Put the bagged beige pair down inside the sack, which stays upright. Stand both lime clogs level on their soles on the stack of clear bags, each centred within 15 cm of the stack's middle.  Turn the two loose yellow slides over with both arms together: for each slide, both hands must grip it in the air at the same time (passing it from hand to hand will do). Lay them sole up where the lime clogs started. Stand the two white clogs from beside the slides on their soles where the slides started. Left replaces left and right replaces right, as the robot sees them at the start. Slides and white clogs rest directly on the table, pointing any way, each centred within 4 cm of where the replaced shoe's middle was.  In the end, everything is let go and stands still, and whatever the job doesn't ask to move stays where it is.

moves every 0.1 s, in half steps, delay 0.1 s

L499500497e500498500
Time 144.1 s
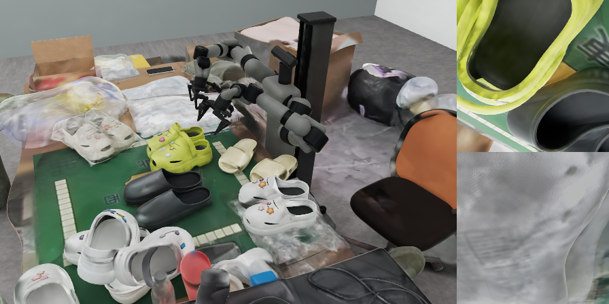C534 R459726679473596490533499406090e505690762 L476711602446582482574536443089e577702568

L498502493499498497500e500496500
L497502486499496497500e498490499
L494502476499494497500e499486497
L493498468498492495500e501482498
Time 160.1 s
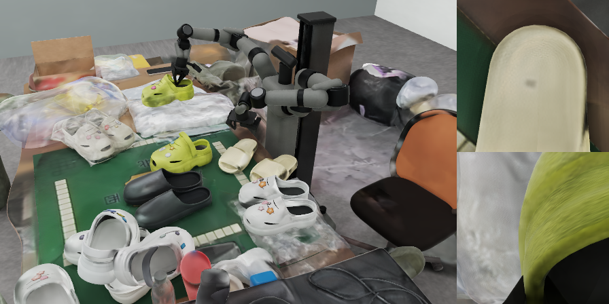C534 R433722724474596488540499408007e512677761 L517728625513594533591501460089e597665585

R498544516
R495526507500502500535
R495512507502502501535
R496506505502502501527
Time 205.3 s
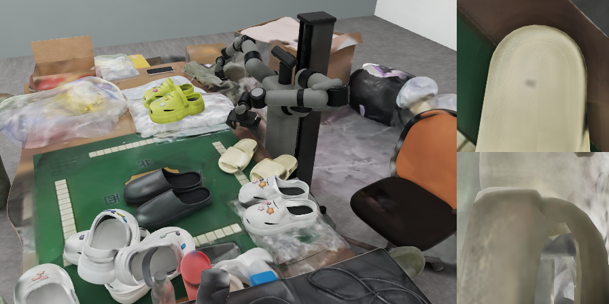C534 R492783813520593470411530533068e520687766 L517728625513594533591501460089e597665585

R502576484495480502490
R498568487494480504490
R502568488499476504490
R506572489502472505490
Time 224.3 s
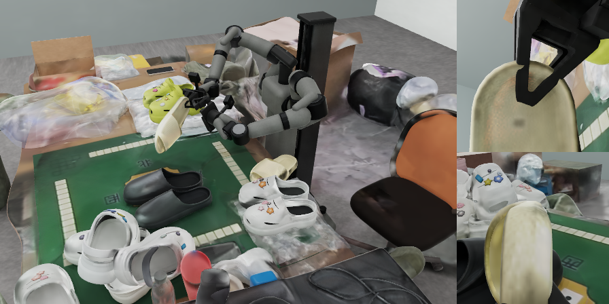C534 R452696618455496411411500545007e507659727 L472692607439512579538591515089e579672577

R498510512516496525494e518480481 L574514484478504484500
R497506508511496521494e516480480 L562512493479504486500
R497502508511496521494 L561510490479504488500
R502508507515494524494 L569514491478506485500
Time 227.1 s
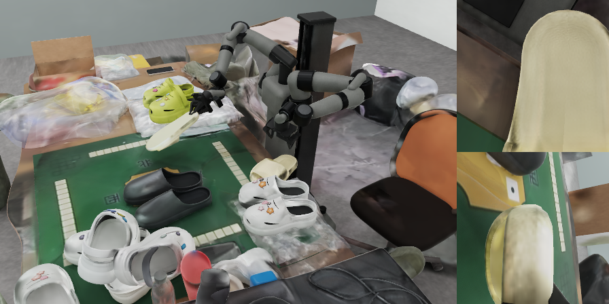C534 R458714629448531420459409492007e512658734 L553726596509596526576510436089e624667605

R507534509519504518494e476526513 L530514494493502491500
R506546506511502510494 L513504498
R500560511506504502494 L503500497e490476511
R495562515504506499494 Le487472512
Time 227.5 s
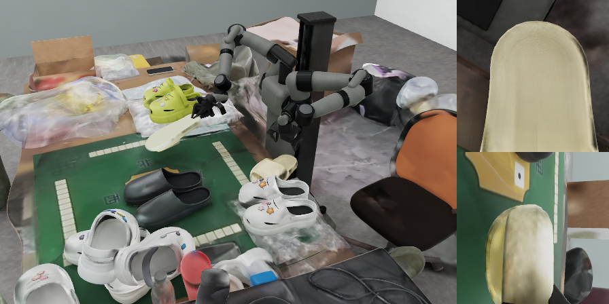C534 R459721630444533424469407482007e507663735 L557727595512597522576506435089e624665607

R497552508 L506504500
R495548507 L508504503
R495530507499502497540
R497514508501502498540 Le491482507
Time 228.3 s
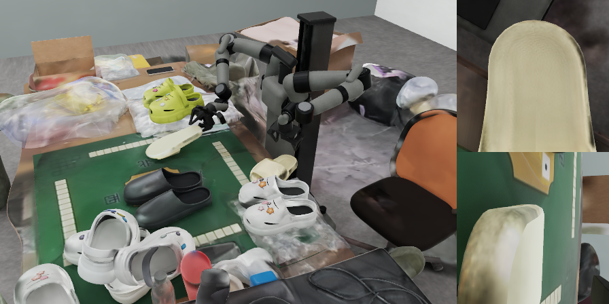C534 R459729630443533424469407483067e500672737 L557727595513597522576505435089e622661609

R499504504
hold
hold
R517490523
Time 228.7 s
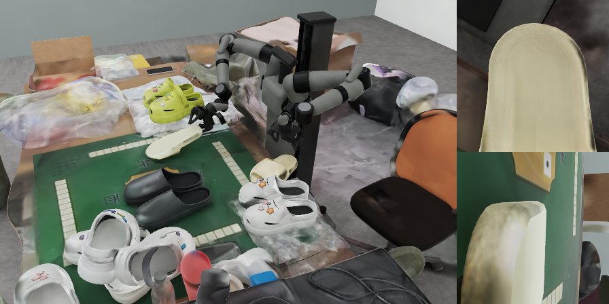C534 R459730631443533425468407483067e502672739 L557728595513596523576505435089e622661609

R532480546
R533458550
R524440540e570480559 Le487480508
R523440530e566484552 Le484476509
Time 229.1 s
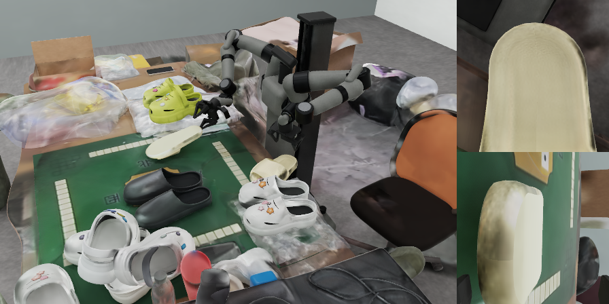C534 R465722639442533425469406483067e510669746 L557727595512597522575505434089e622660609

R510444519 L503504499
R502446507 L502504501
R503448499
R504460499
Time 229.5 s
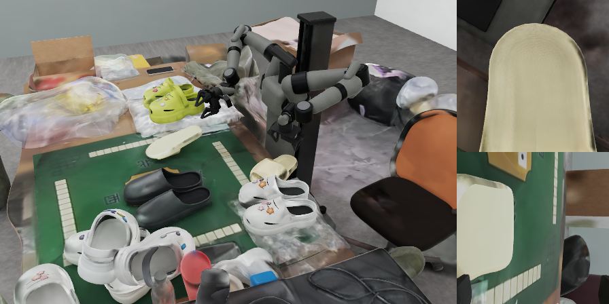C534 R466711641442532425470406484067e519666752 L557728595513597523576505435089e620658610

R504472499 Le488482509
R503476499 Le487482508
R505480498e525482496
R505484498e524480494
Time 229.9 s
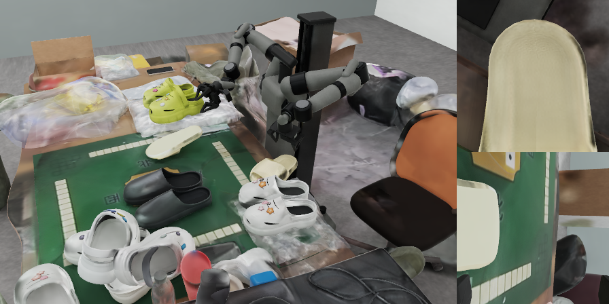C534 R467706641442532425469406484067e522664753 L557727595513597522576505435089e619656611

R501484498
R501488496
R503490497
R501486496
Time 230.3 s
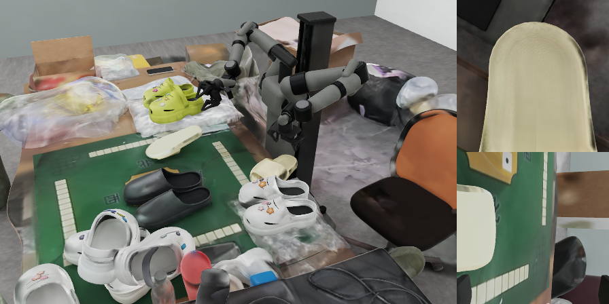C534 R467704641442532425470406483067e526662752 L557728595513597523576505435089e619656611

R501490496e515486493
R500496500e515488493
hold
R506502494
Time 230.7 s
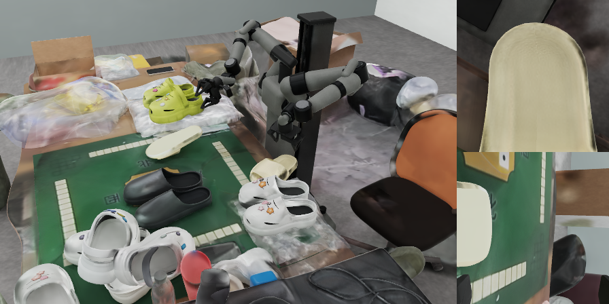C534 R467702642442532425469406483067e528661752 L557728595513597523576505435089e619656611

R504502495
R504502495
R503502497
hold
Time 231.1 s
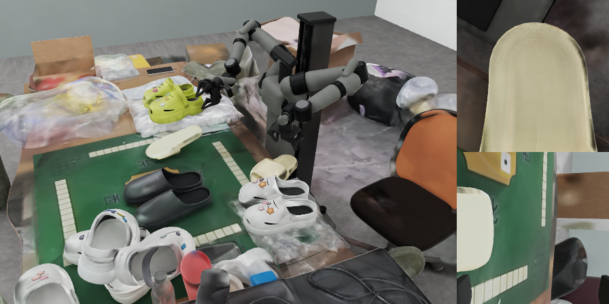C534 R467703641443533425469407483067e527660752 L557728595513597523576505435089e619656611

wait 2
L513522511504502495500
L527546525509504488500
L534560536512504485500
L530560534512504485500
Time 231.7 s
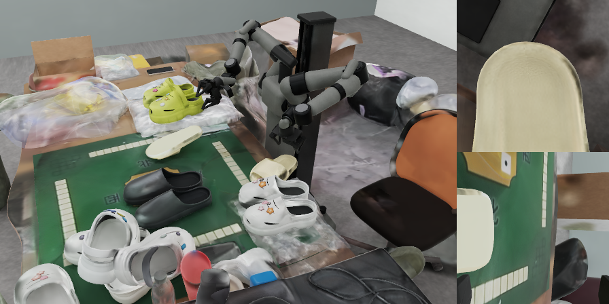C534 R467702641443533425469407483067e527660752 L562735599520595525574503433089e619657610

L520546526509502488500
L514544520507502492500
L511548517507500492500
L504550508504500495500
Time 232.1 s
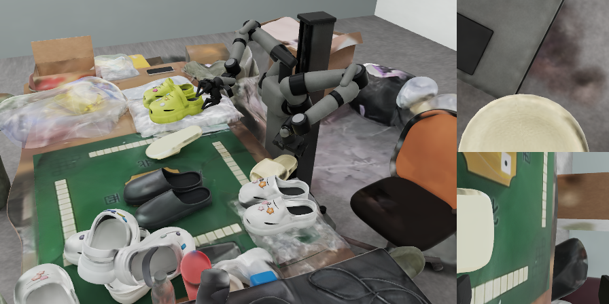C534 R467702641443533425469407483067e527660752 L566744604527591530572501431089e617659606

L494546498
L486528486e497528467
L476512478e495524468
L481502482497498501460
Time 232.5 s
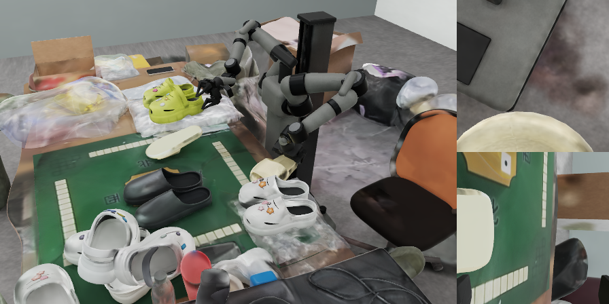C534 R467702641443533425469407483067e527660752 L565751602528591531572501431089e616663601

L491502495500498500460
L497500497498498499460
L497500497498498499460
L497500497498498499460
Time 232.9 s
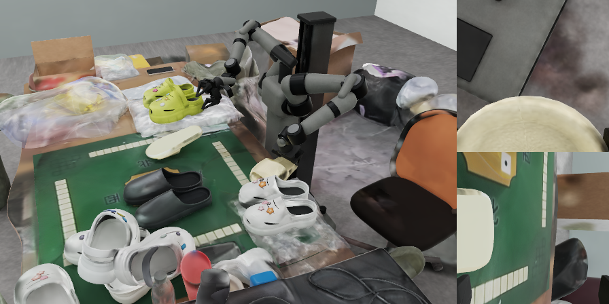C534 R467702641443533425469407483067e527660752 L564751602528591531572502430075e616664599

L497500497498498499460
L496474494496498505490
L492446493493498508490
L491420488489498513490
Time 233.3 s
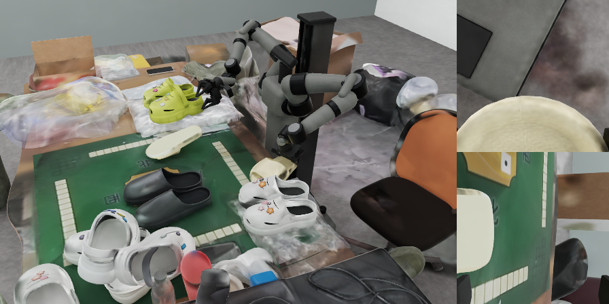C534 R467702641443533425469407483067e527660752 L563746600526592529573501432075e617663602

L494410494490500516490
L496424492491500514490
L498444495492500510490
L502472501
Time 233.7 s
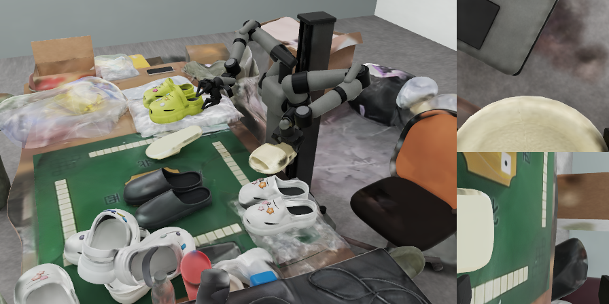C534 R467702641443533425469407483067e527660752 L561731599517596523574503433075e621659611

L501490503
hold
hold
hold
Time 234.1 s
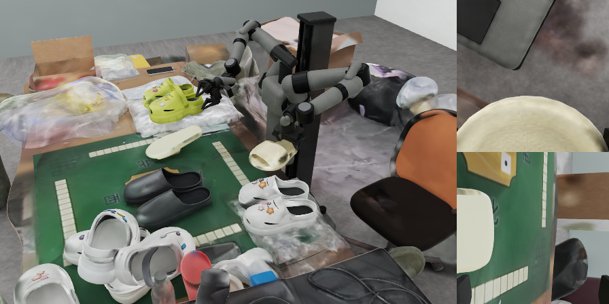C534 R467702641443533425469407483067e527660752 L561730599516596523574503433075e622659612

hold
hold
hold
hold
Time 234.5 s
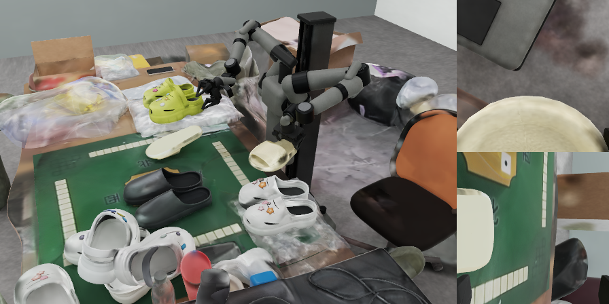C534 R467702641443533425469407483067e527660752 L561730599516596523573504432075e622659612

hold
hold
hold
hold
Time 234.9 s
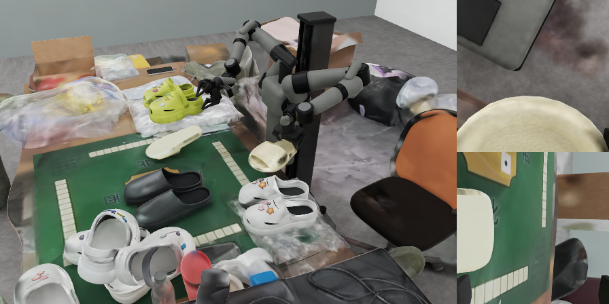C534 R467702641443533425469407483067e527660752 L561730599516596523573504432075e622659612

hold
hold
hold
hold
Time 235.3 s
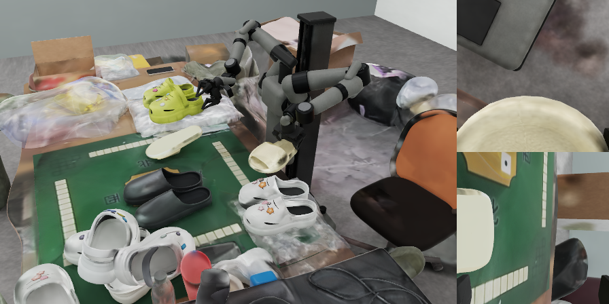C534 R467702641443533425469407483067e527660752 L561730599516596523573504432075e622659612

hold
hold
hold
hold
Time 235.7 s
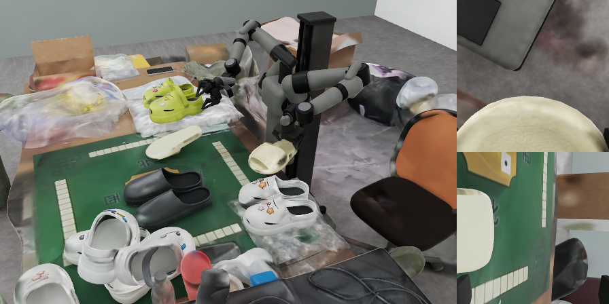C534 R467702641443533425469407483067e527660752 L561730599516596523573504432075e622659612

hold
hold
L473488505505498504490
L447478511510496508490
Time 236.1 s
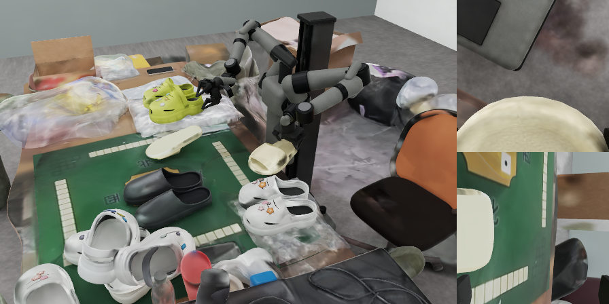C534 R467702641443533425469407483067e527660752 L560728599515596523573505432075e621659611

R498498499496500494483 L431474513514494509490
R499498497491500488483 L431478515516494510490
R496496499488500487491 L429476513516492510490e469492463
R494498500486502484500e501498496 L431476513516492510490e467494462
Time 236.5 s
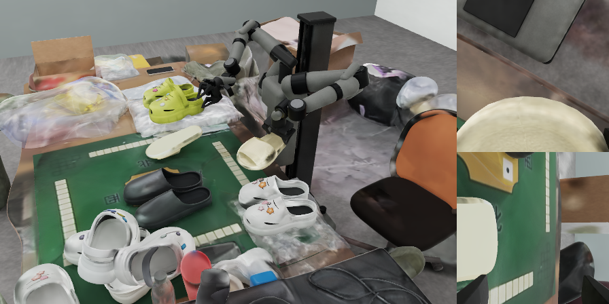C534 R468702640446533422463408486049e527660752 L546722602507595532574517434075e617658605

R489494500483504483500e501498496 L431478513516492508490
R492492497483504483500 L429478513516492508490
R502496494489500490500 L455486507509496505490
R497498497489500490500 L455488507511496506490
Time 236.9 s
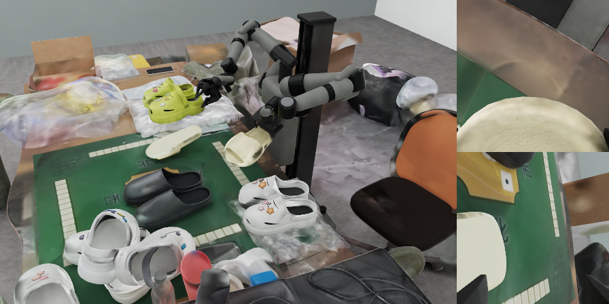C534 R467702640448531420453412497050e526661752 L535718605501592539574526438075e612659598

R494496498485502484500 L441480510514492509490
R492496499482504481500 L425474513517492511490
R493496502489502490500 L455488507511496506490
R491496501489502490500 L453488506512494507490
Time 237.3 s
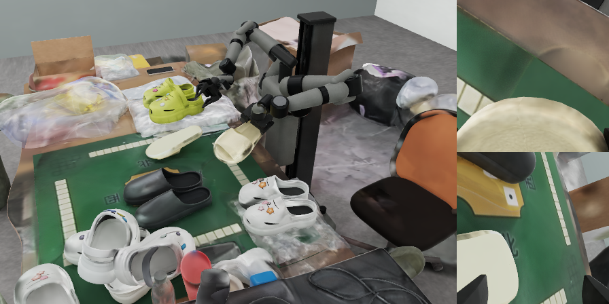C534 R467701638451528418444417505050e525661752 L524713607494588546574535442075e608661592

R492494499485502484500e499498497 L439482510516492510490
R492496499482504481500e497498497 L425476513519492513490
R494498500491504490500 L454490509512494507490
R499496496489500490500 L452490508516492508490
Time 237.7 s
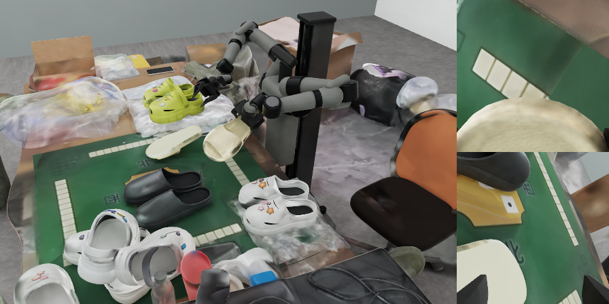C534 R465700638452525416436424513050e524662752 L514709609486583553573545448074e603663586

R498496495483500483500 L437484509521490514490
R492496497482502481500 L430482511521492514490
R492496499482504479500 L432484511522492515490
R492494497478504477500 L426484511525490518490
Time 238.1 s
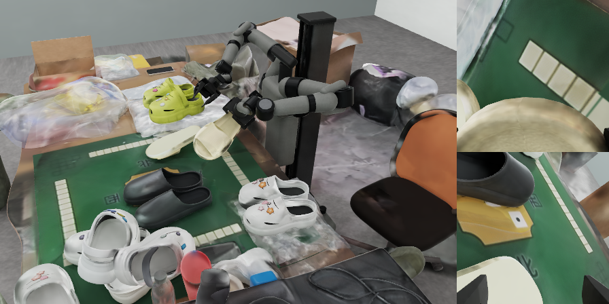C534 R466699636456522413427435521050e522663752 L502705612476574563570559458074e598667581

R492496499483504483500 L444492507519490513490
R489498500483504481500 L444492507519490513490
R490492498478504477500e493502495 L433488510524490517490
R492494499483504483500e498498495 L445494505519492513490
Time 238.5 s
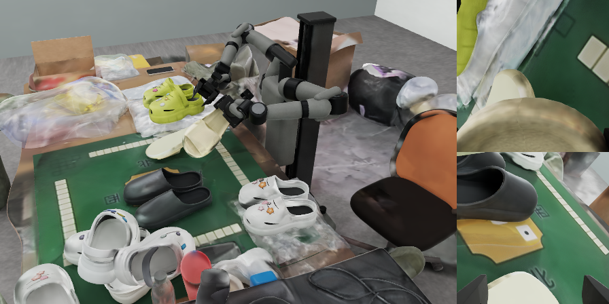C534 R464697636457515411419450531050e520664751 L490701614464560571564572472074e593671576

R492498499485504484500 L447496506519492511490
R498492493478502479500 L433488508524488517490
R495498496485502484500 L445490505519492513490
R495500496485502482500 L446496508519492513490
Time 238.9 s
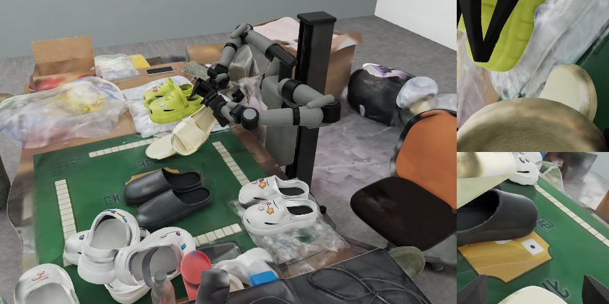C534 R463697635456510411415464538050e518665751 L481699617456546577557581485074e586676572

R496494492478502477500 L431488507524488517490
R498498495483502483500 L445492505519492513490
R498500495483504483500e491498488 L447496506519494511490
R496494494478504477500e491496488 L431486507524490517490e451534489
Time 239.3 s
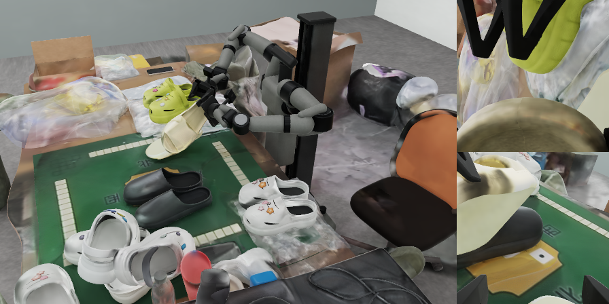C534 R463695634456504411412481543050e516666750 L471696618448531579549587498074e579683569

R498498495485502484500 L444490507521490514490e460526494
R496494494483502483500 L447494512519492513490
R494496494478502477500 L435476510522490521490
R498498495485502484500 L450492509517494512490
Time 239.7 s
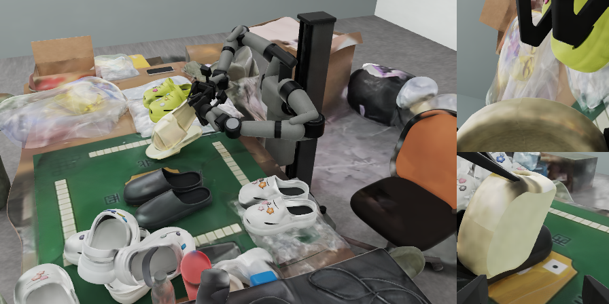C534 R461694633453498412412500547050e514667749 L459691620440512579537592514074e572688567

R496500494485502482500e492496487 L463506503513494505490
R497496490478502477500e489496483 L461498501512492509490
R491494467483500483500 L468496499510494508490
R477496453491500490500 L485506499
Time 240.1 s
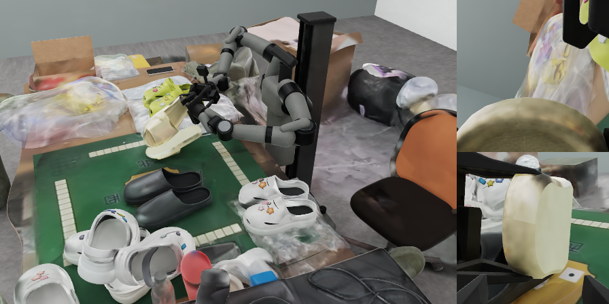C534 R460693631451493413413517547050e511667746 L453691622439503579532592522074e566694567

R483500464496500494500 L493506495
R487504472 L494504494
R483500470e486486463 L494504494
R480500467e488482457 L494504494
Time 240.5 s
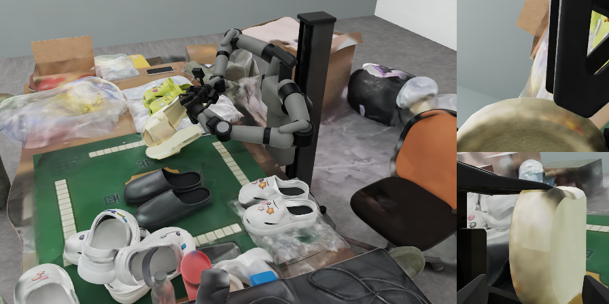C534 R455693624450493414415521548050e505667740 L453691622438502579532592522074e565695567

R494496470 L496504494
R498496476 L497502497
R494498483
R492498487e502486477
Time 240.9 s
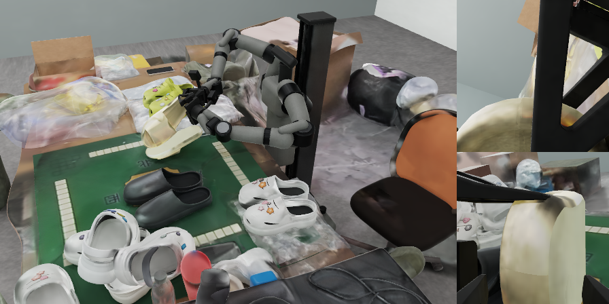C534 R454692619451493413414519547050e503665734 L452691621438502578532592523074e565695567

R494502487e504482476
R497496486
R497496484
R496498488
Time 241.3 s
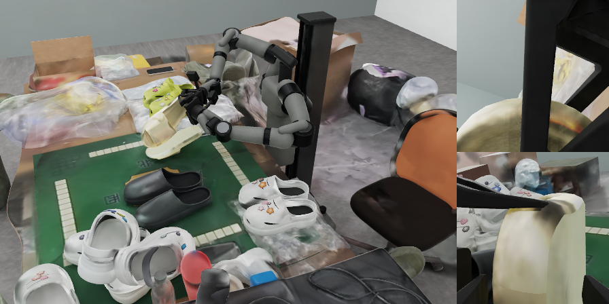C534 R452693617450493413414520548050e504663731 L452691621437502578532592523074e565695567

R497498490e507484481
R499500496500498500460e510484484
R503496497501498503460
R503498497499500502464
